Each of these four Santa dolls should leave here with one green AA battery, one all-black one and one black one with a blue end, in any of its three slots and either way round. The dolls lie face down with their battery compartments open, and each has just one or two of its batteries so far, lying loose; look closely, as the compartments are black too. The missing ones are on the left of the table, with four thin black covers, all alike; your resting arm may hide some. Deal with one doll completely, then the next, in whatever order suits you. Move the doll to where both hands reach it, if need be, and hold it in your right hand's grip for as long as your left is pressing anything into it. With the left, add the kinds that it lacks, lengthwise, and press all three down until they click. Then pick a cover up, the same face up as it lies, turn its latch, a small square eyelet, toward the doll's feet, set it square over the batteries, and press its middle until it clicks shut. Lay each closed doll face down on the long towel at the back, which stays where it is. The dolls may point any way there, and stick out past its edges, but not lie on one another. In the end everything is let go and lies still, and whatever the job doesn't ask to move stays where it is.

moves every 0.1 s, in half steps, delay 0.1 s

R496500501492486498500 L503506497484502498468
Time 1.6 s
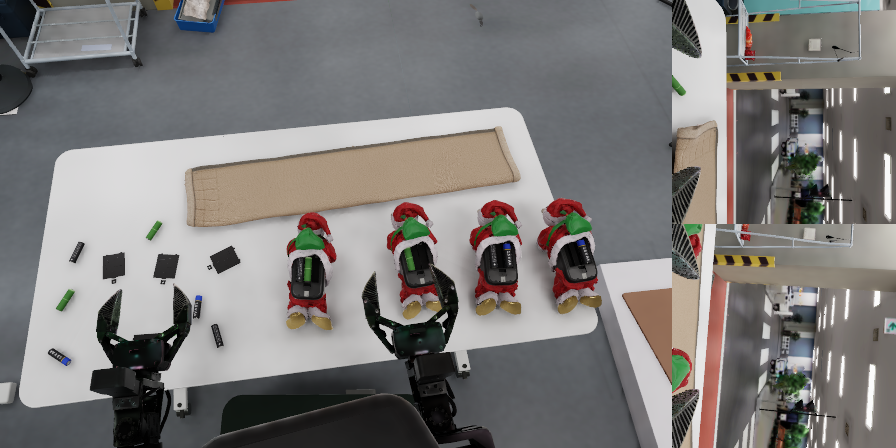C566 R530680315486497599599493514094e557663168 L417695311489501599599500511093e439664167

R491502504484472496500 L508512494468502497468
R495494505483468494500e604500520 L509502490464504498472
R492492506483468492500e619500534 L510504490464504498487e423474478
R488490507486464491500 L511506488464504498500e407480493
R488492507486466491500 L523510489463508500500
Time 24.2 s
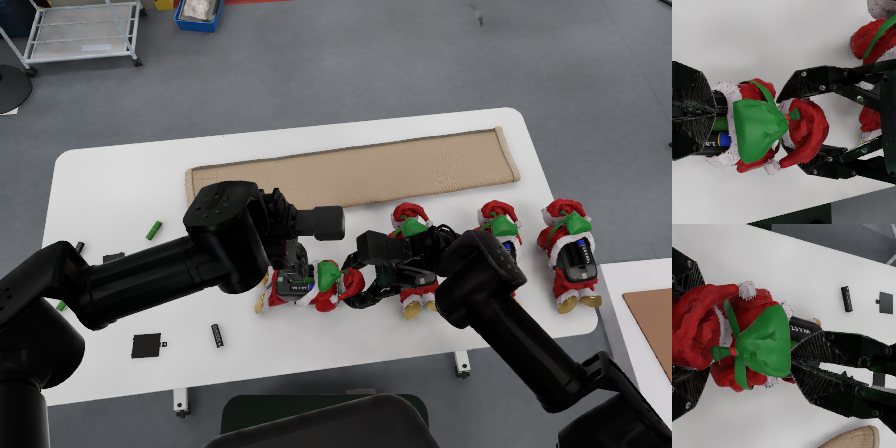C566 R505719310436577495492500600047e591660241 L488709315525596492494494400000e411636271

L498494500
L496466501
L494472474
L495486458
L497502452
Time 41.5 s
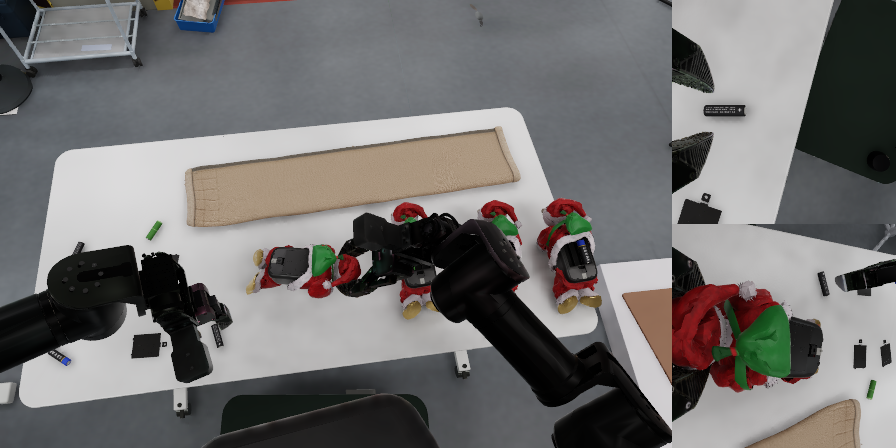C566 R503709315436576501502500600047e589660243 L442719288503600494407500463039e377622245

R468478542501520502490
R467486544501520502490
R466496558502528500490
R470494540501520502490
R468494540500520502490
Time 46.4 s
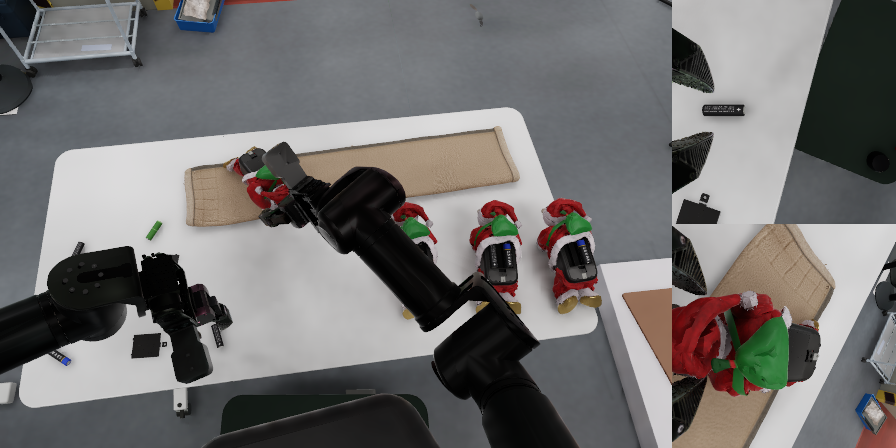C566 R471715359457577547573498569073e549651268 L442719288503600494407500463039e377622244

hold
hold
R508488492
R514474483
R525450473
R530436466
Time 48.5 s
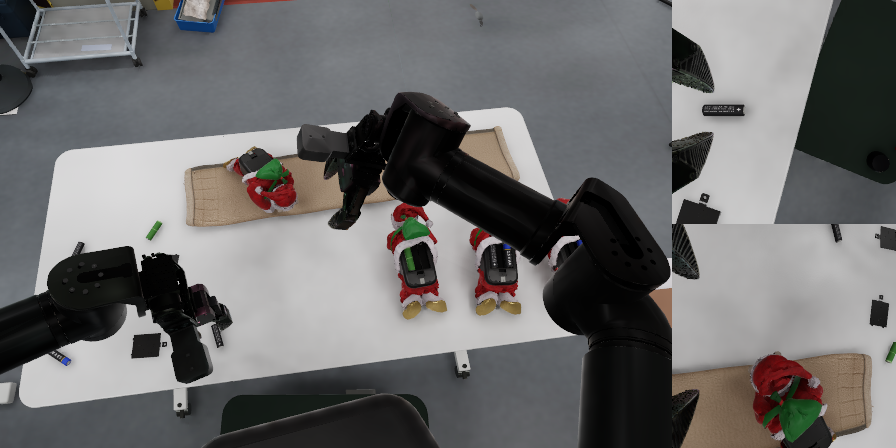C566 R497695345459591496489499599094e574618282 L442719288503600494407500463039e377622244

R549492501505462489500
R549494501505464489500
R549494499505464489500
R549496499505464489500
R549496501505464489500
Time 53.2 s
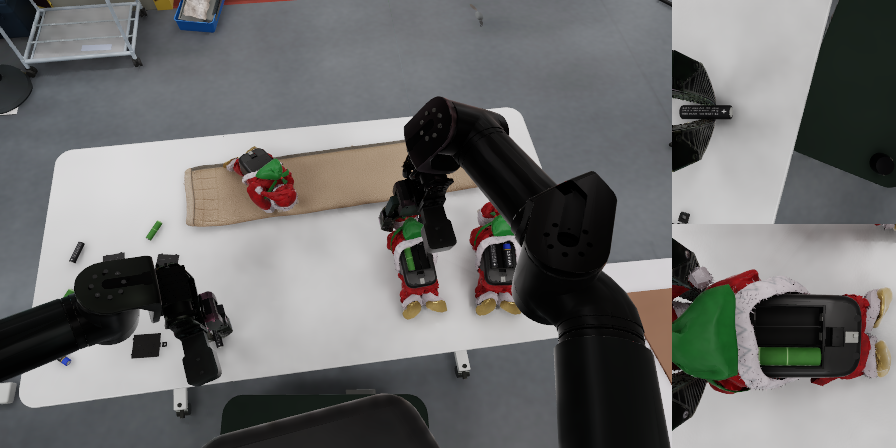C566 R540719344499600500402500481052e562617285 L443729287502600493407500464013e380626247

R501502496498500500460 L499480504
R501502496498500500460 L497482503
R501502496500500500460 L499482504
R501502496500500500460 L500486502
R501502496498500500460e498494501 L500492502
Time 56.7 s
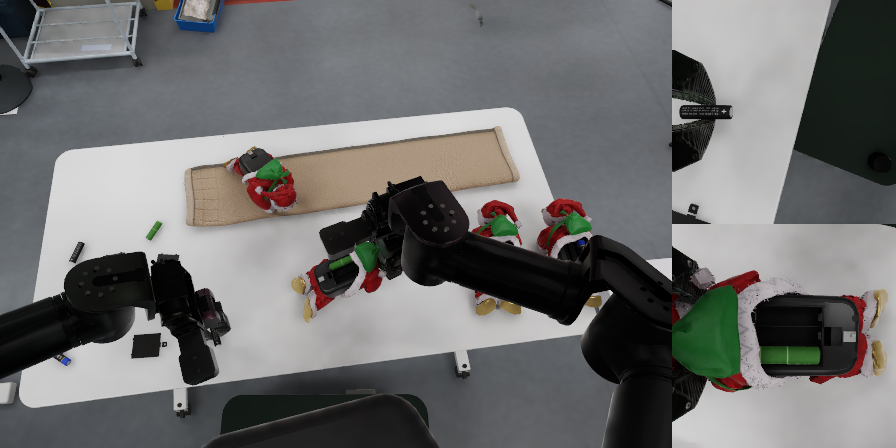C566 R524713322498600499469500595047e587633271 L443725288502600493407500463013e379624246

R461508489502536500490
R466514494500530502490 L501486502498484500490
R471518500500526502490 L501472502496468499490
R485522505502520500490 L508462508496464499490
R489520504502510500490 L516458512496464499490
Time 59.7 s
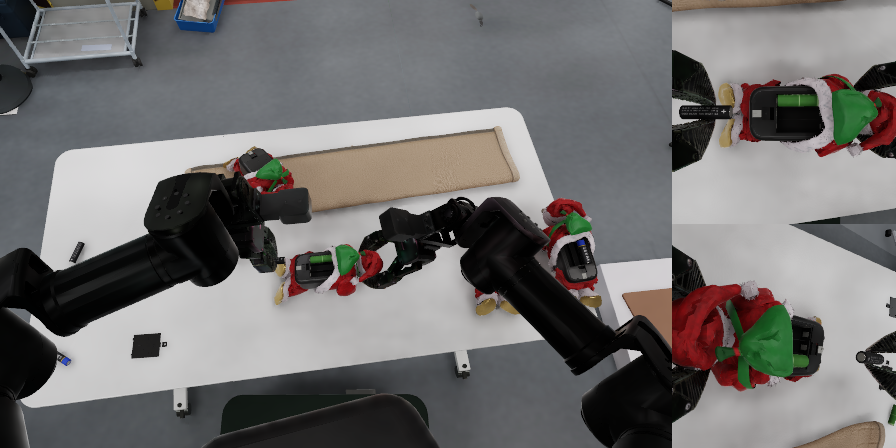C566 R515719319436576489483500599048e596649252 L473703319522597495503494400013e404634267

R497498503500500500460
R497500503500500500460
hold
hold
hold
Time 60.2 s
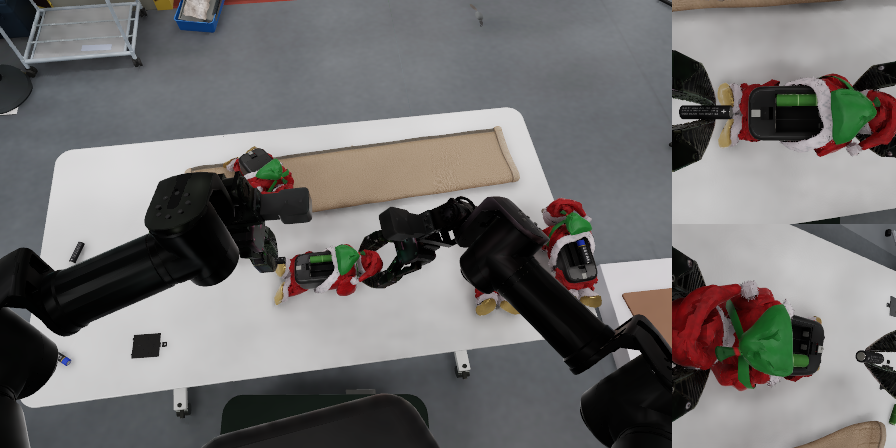C566 R515719319437577489483501599047e596649252 L473703319522597495503494400013e406635268

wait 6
L520496501
L541492501
L561490504
L569494506
L549496503
L538504503500498502490
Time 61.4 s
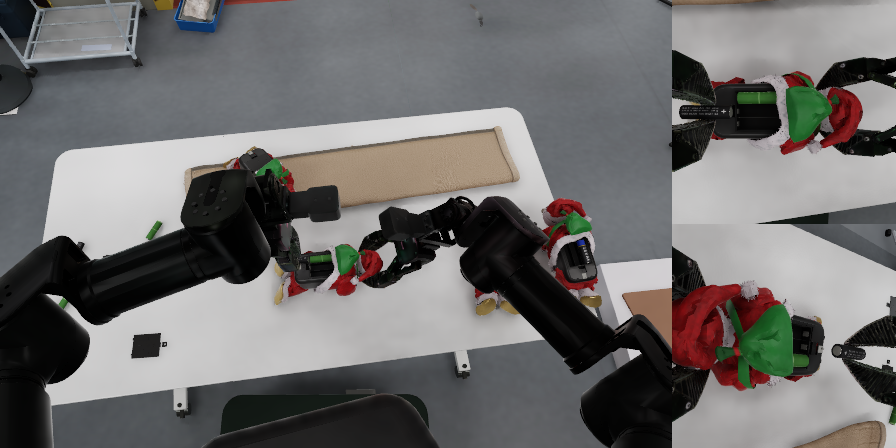C566 R515719319437577489483501599047e596649252 L486701319523597494502494400013e414635272

L542512506
L545516502
L530516503
L518518502
L514516501
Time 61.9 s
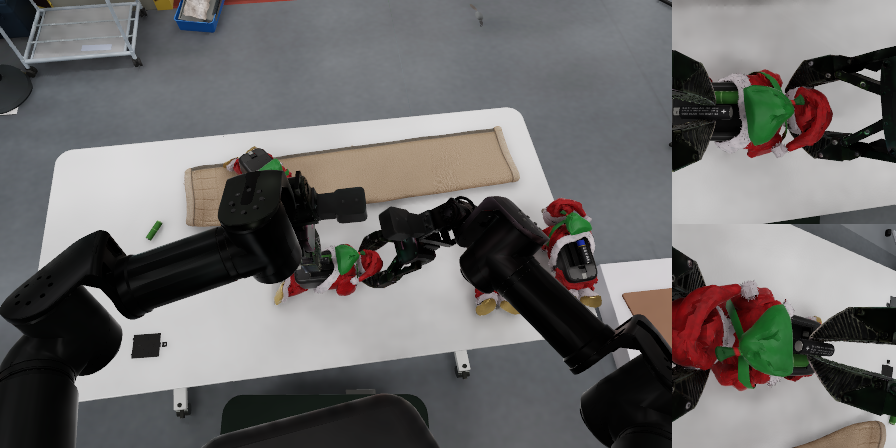C566 R515719319437577489483500599047e596649252 L495704319522597494504493400013e422637274

L510514500
L508510500
L504506501498500500514
L500504502500500500507
L498500501500500500505
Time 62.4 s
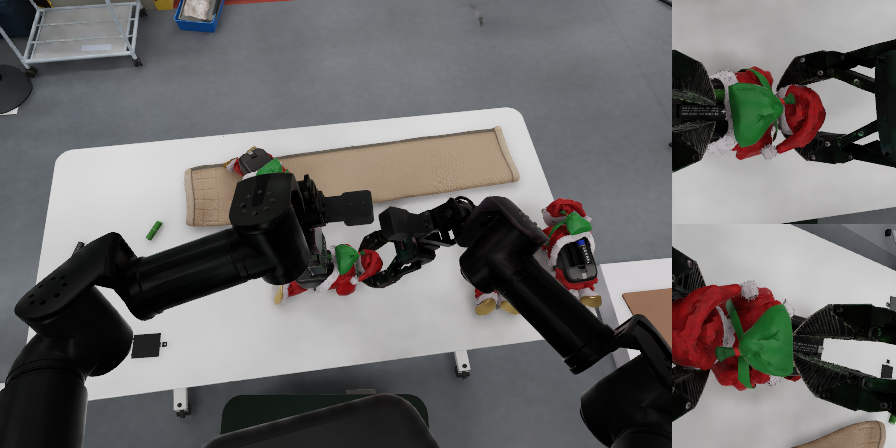C566 R515719319437577489483500599047e596649252 L497707319522597494504493400017e425638275

hold
hold
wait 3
L498486501
L495472503
L475468502502498500540
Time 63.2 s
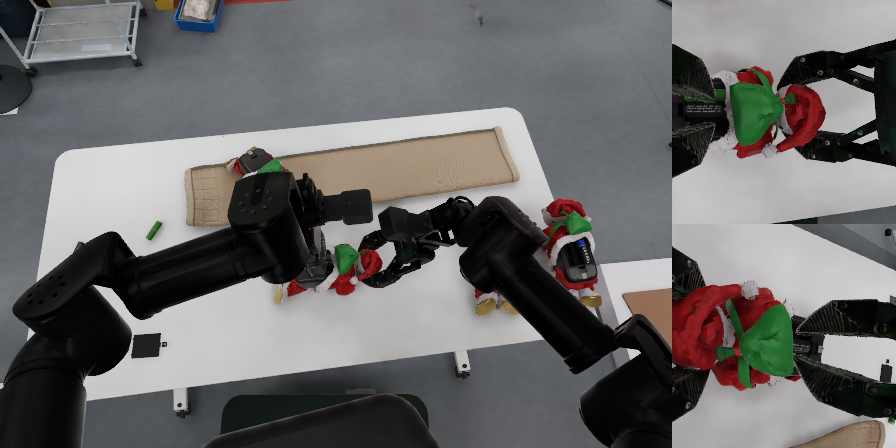C566 R515719319436576489484500599047e596649252 L497704319522597493503492400020e423637274

L453472499501494502540
L435480497501494502532
L431484494501496502514
L436488493501496502505
L438490492
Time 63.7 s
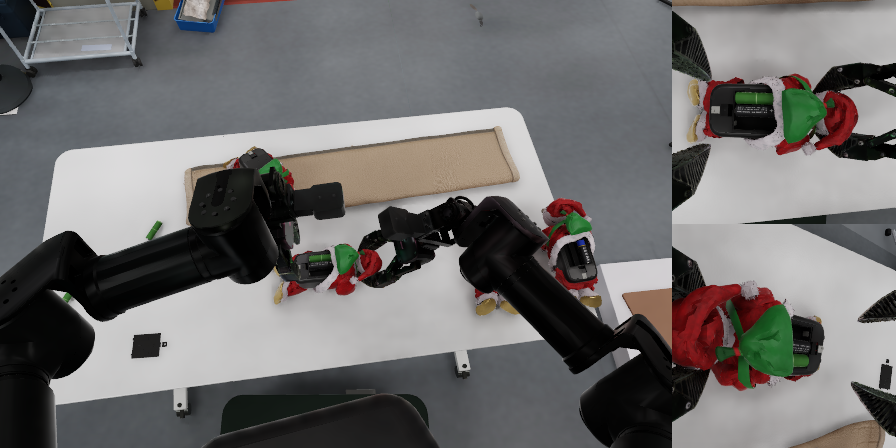C566 R515719320436576489484500599047e596649252 L482699319520598496508494400061e412634272

L432492491502496500500
L430496490
L432498491500496502500
L430498490500494502500
L433498489
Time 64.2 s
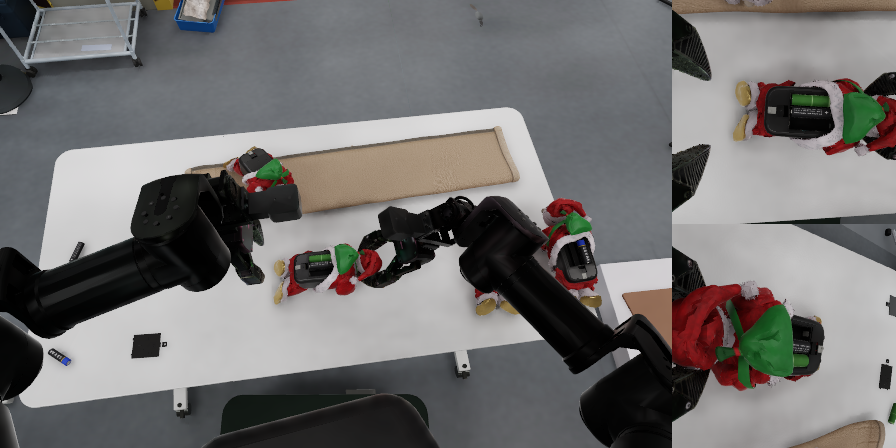C566 R515719320436576489484500599047e596649252 L465698317519598497511495401061e398631265

L431498488502496500500
L429498490
L432500491500496502500
L432500491501494502500e462498458
L431500488e461498454
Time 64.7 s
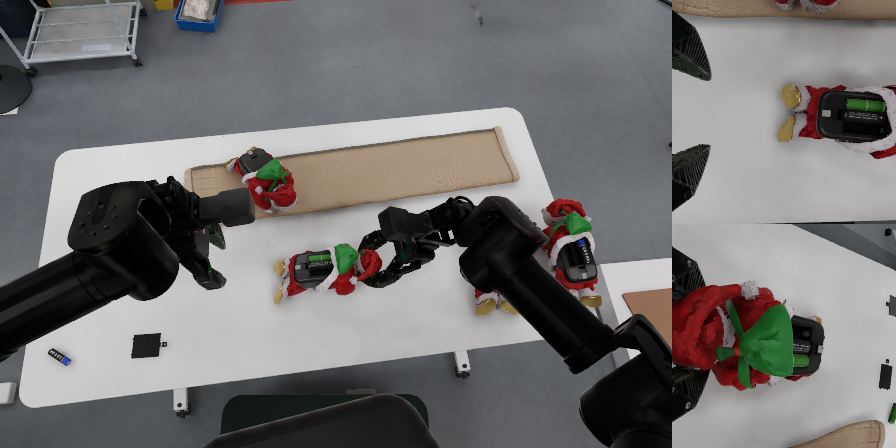C566 R515719320436576489484500599047e596649252 L449697315519598499514496401061e388629256

L431504486500496502500
L431502488
L431502488500496502500
L430502492501494502500
L430502490
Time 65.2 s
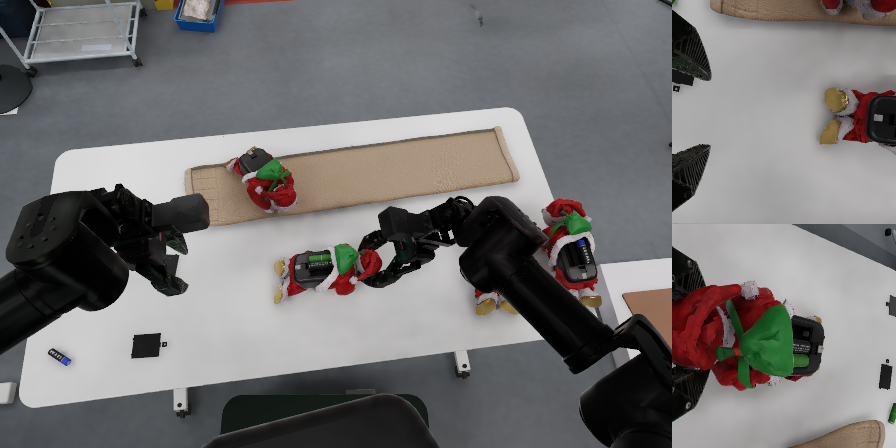C566 R515719320436576489484500599047e596649252 L430697312517599500518497402061e378625244

L427502489502496500500
L426504491501494502500
L429504490500494502500
L429504490500494502500
L426504491501494504500
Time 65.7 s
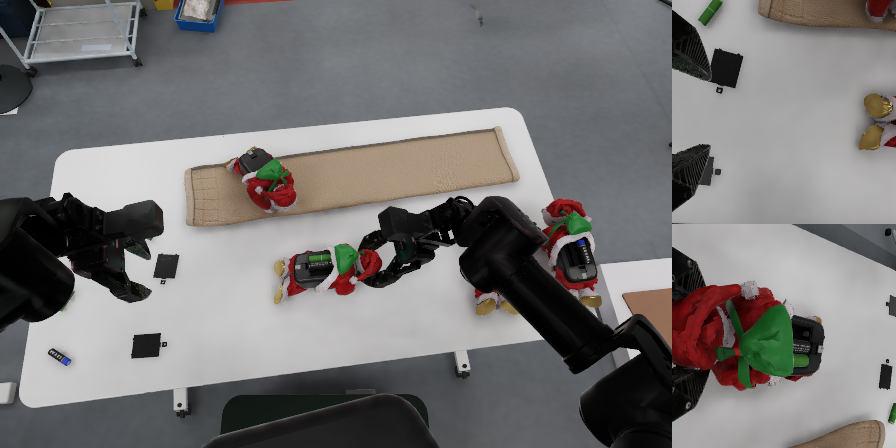C566 R515719320436576489484500599047e596649252 L415697310517599502520498402061e372620235

L429504490501494502500
L433504489
L436504491500496502500
L454504494
L464502494500496502500
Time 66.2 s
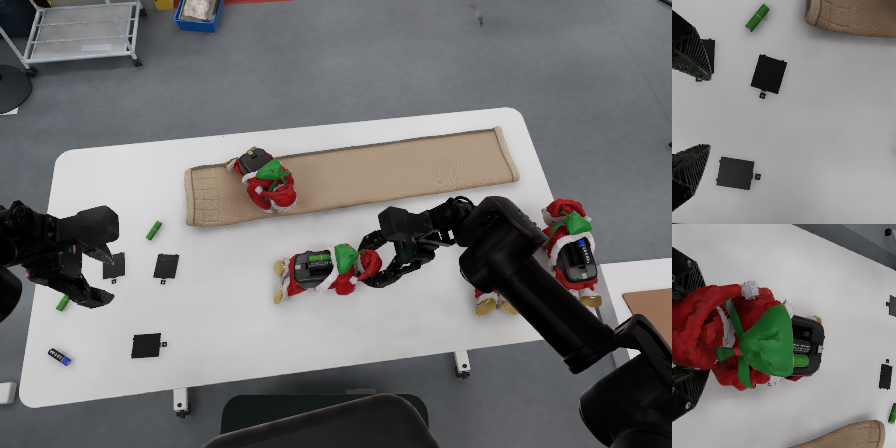C566 R515719320436576489484500599047e596649252 L399698308515599503523499403061e369613227

L468502495
L472502496
L478504497501498502500
L482504498
L484504496
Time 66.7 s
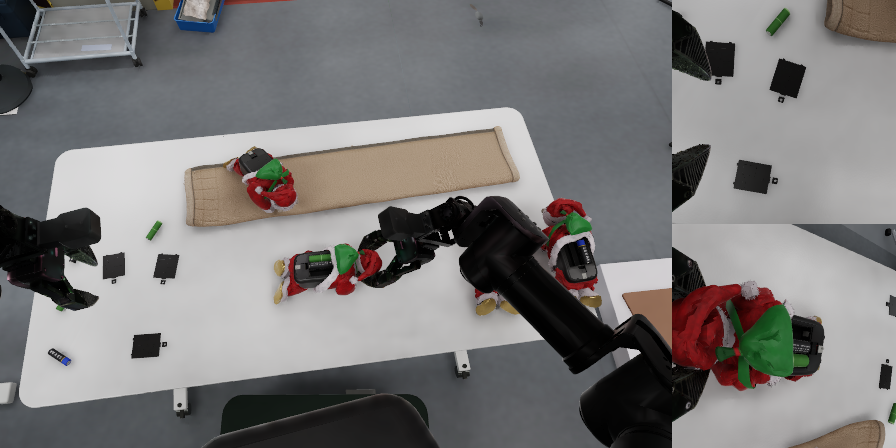C566 R515719320436576489484500599047e596649252 L392698307514599504525500403061e368611225

L484504496500498500500
L482504496
L487502495
L493502496
L497504497
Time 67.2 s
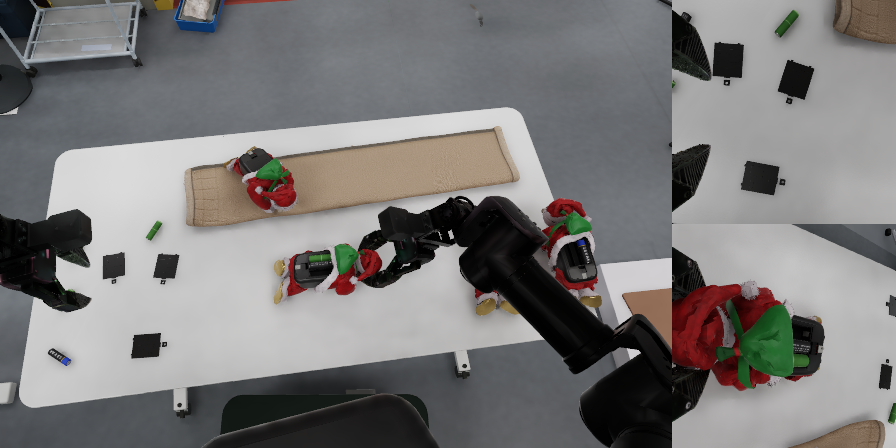C566 R515719320436576489484500599047e596649252 L389698306514599504526501403061e367610224

L498504500
hold
hold
hold
hold
L491508488500514502478
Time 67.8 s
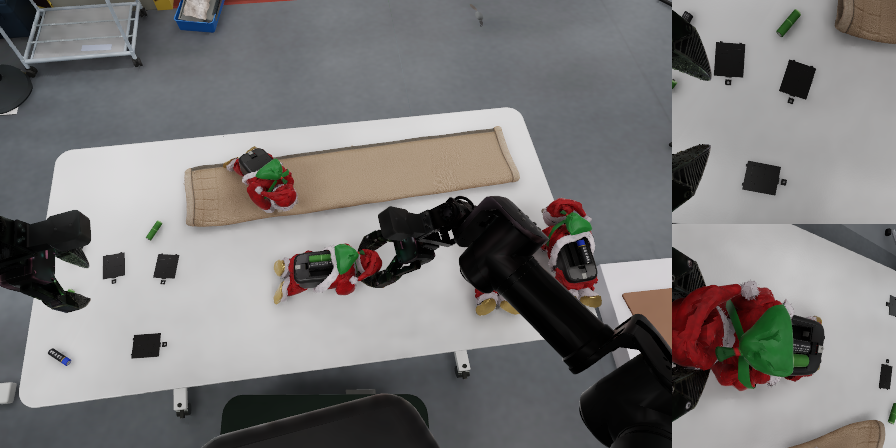C566 R515719320436576489484500599047e596649252 L389698306514599504526500403061e367609223

L477516474500528502478
L459526456497532503482
L451530448497532505493
L467520466497518503500
L469520466500516502500
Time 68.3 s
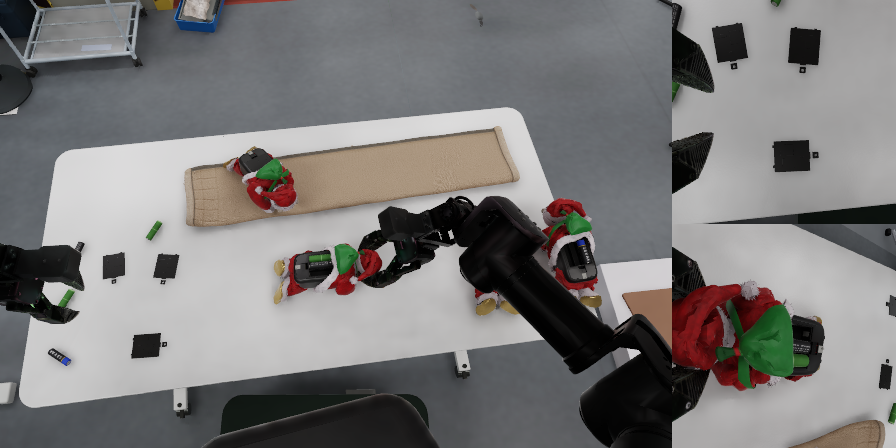C566 R515719320436576489484500599047e596649252 L382703298512599500501500400039e366605219

L462526458501526502500
L460524458499520504500
L464526461497520503500
L461530456499526504500
L463526463500518502500
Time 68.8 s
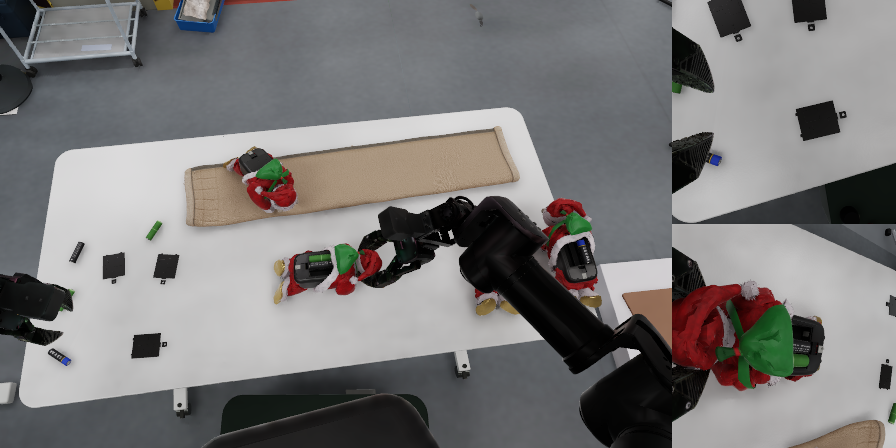C566 R515719320436576489484500599047e596649252 L375709290510599499481501402039e366603216

L467522466500516502500
L470522470500518502500
L470522469500516502500
L479518477500514502500
L484516482500512502500
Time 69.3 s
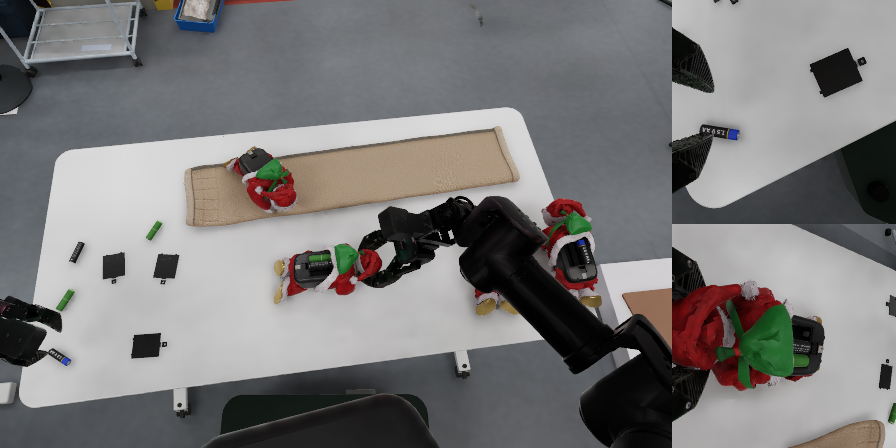C566 R515719320436576489484500599047e596649252 L367715281508600497464500407039e366602215

L488514489500512502500
L492512490500510500500
L494512492500508500500
L492512492500508502500
L496512493502508500500
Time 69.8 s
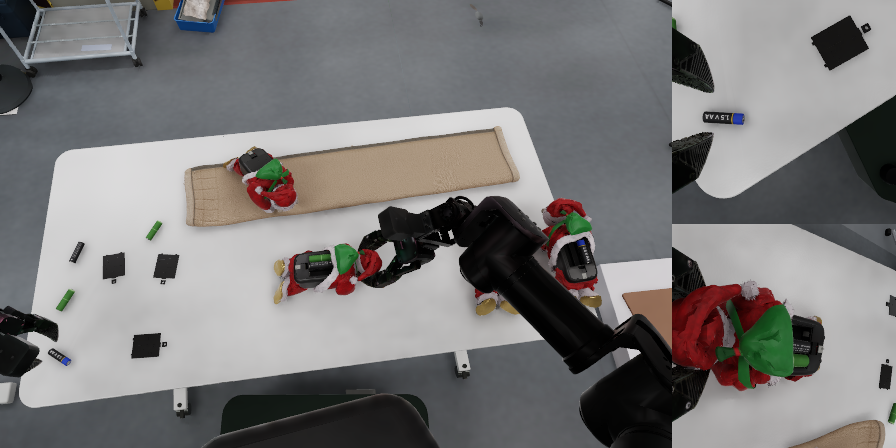C566 R515719320436576489484500599047e596649252 L365718279506600496455500411039e366603215

L494510492502508500500
L494506492
hold
hold
hold
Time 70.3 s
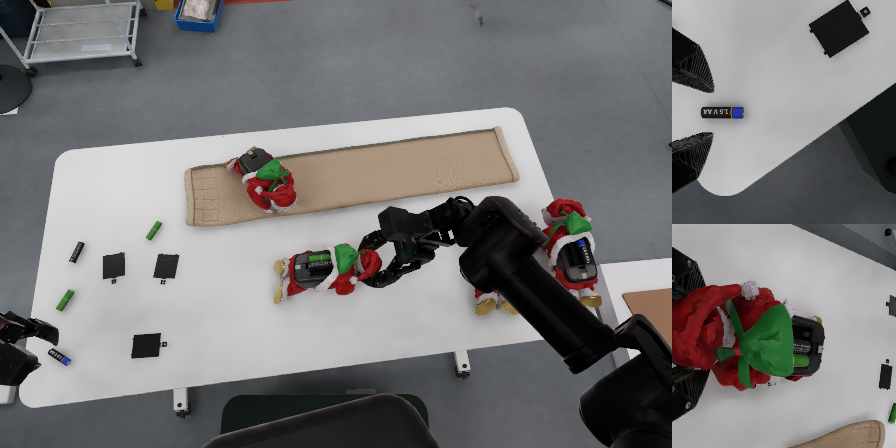C566 R515719320436576489484500599047e596649252 L364720278506600497452500412039e366604216

hold
L500518500500500500491
L502534499500500500491
L505538497498500500493
L502534499
L500526500
L500522500
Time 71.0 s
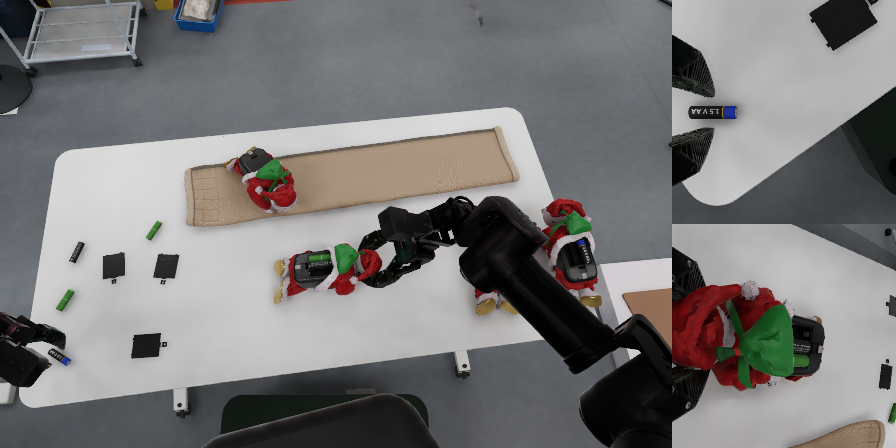C566 R515719320436576489484500599047e596649252 L364727278506600496452500412030e366608217

L500516500
L502514500
L500506500500500500469
L500502502500500500469
L500500502500500500479
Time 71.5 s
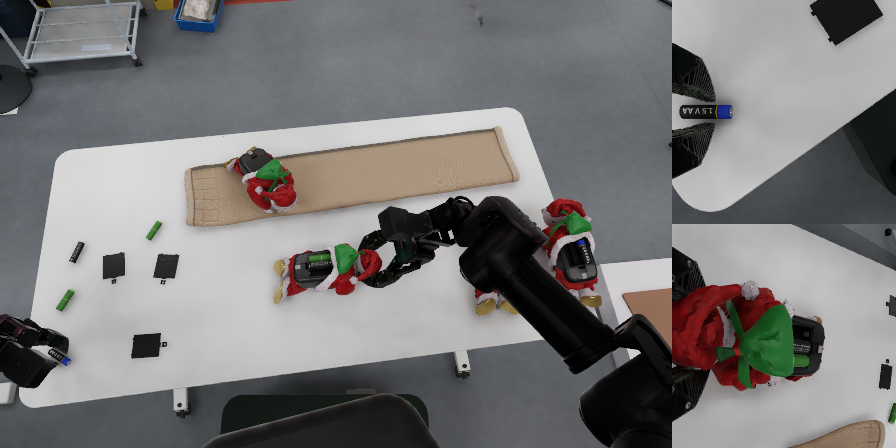C566 R515719320436576489484500599047e596649252 L364730278506600496452500412013e367609218

L500500502500500500487
L501500502500500500487
L501500502500500500487
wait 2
L509478504500494498490
L517458506499490498490
L536442514498490500490
L558440526499490498490
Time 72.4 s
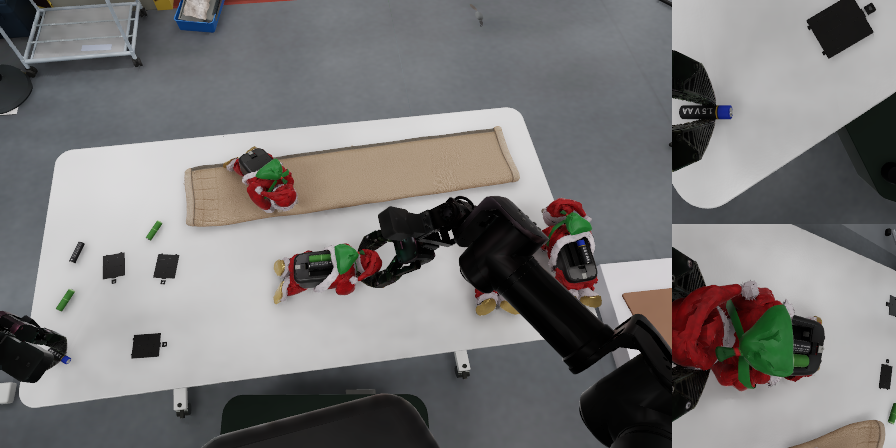C566 R515719320436576489484500599047e596649252 L368724279507600495458498409013e366607217

L569450528499492498490
L564462527500492498490
L559470522500494498490
L555474521500494498490
L562474525499494498490
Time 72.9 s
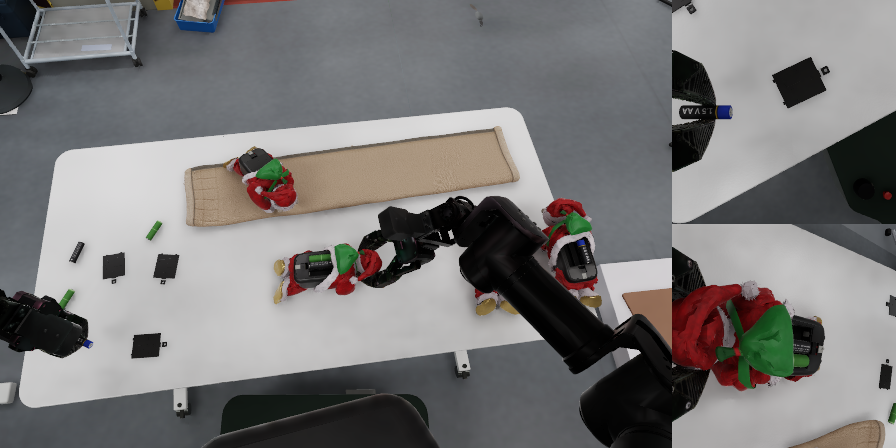C566 R515719320436576489484500599047e596649252 L383715284509599494465498406013e366605217

L562478523499494498490
L566478526500494498490
L566480524499492498490
L564482523501494496490
L564482525500494498490
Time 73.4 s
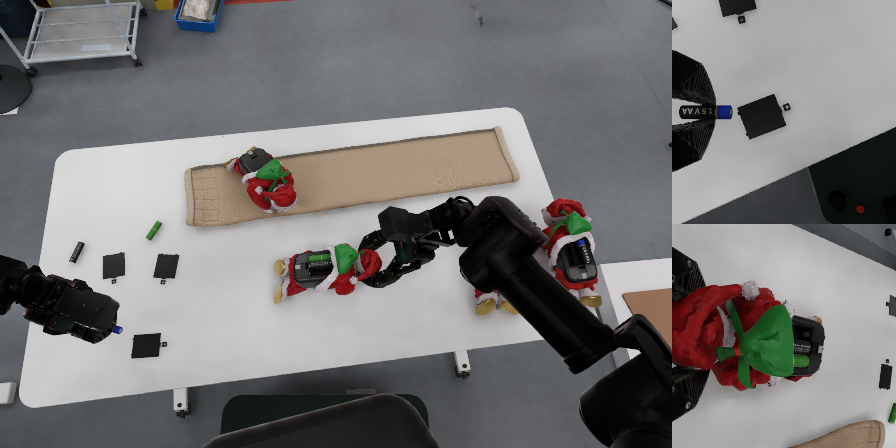C566 R515719320436576489484500599047e596649252 L399710290511599494471497404013e367609221

L566482524499494498490
L566484526501494496490
L562486525500494498490
L568486524499494498490
L566486524499494496490e518550529
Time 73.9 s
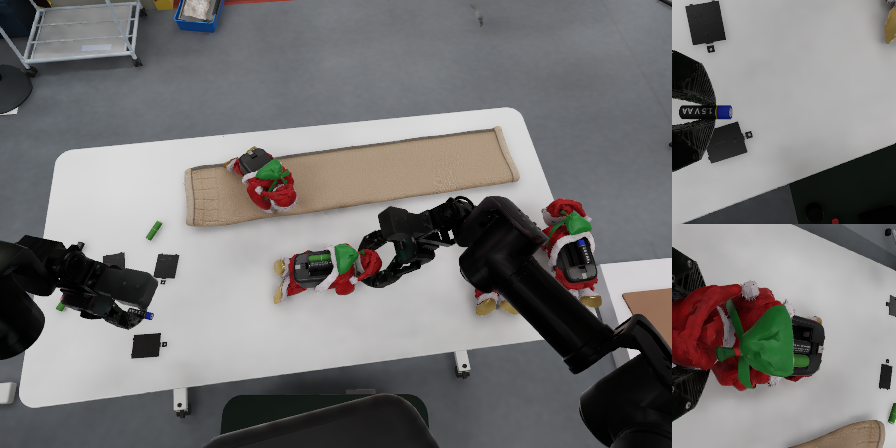C566 R515719320436576489484500599047e596649252 L415707295513599493478496403013e370617227

L564486525500494498490e522552530
L569492522499492498490
L567492520499494496490
L564490523499494496490
L566490524499492498490
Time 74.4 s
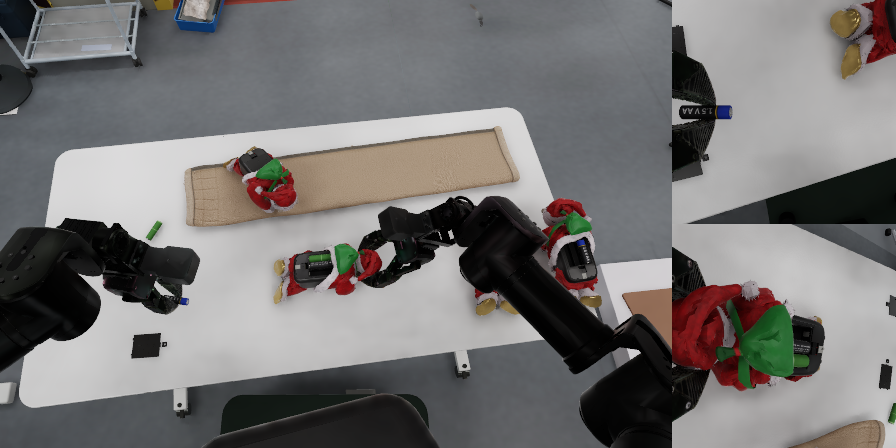C566 R515719320436576489484500599047e596649252 L429705301515599493484495401013e375628235

L564492523499494498490
L562494523499494498490
L564494525500492498490
L563494521500494498490
L563496521499494498490
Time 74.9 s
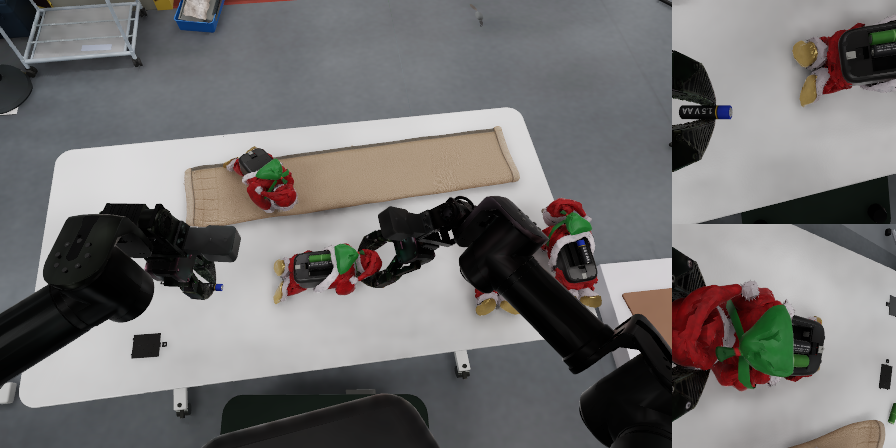C566 R515719320436576489484500599047e596649252 L447703307518598493491495401013e385636248

L564496523499492498490
L561496522499492498490
L559498522499494498490e539496546
L555500521499494498490e537492543
L546498521500494500490
